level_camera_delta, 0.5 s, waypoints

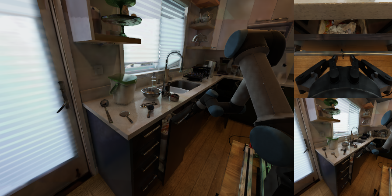R 366 519 870, -36 88 32, 68 1 73, 44. Camera 432, 1 37 93, 100 -2 0

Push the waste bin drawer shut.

R471499527504499504500
